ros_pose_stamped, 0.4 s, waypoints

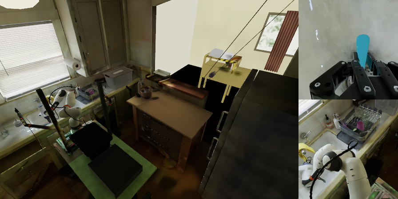R 595 154 15, 3 -5 -100, -99 11 -4, 19. Camera -1650 438 1621, 54 -62 -57, -75 -66 0
pose: {position: {x: 0.5950, y: 0.1543, z: 0.0150}, orientation: {x: 0.668, y: -0.744, z: 0.031, w: 0.005}}
gripper: {position: 0.0186}

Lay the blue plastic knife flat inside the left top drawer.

pose: {position: {x: 0.5519, y: 0.1666, z: 0.1062}, orientation: {x: 0.751, y: -0.626, z: 0.143, w: -0.157}}
gripper: {position: 0.0000}
